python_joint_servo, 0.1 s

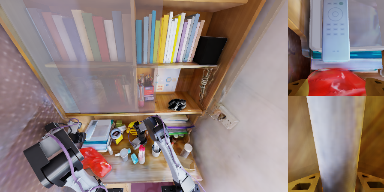R joints 30 146 89 -33 2 -95, 369 -6 32, 1 -3 -100, 82 57 -1, 28. L joints 50 96 60 -29 29 43, 303 443 269, 61 -3 -79, -1 -100 3, 51. Camera -95 13 896, 82 -5 -57, -4 -100 2
right.servo_j([0.522, 2.556, 1.556, -0.575, 0.032, -1.652])
right.gripper.move(0.028)
left.servo_j([0.867, 1.672, 1.047, -0.504, 0.504, 0.750])
left.gripper.move(0.051)

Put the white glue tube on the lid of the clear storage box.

right.servo_j([0.484, 2.376, 1.418, -0.375, -0.222, -1.620])
right.gripper.move(0.000)
left.servo_j([0.845, 1.648, 1.019, -0.570, 0.477, 0.636])
left.gripper.move(0.050)
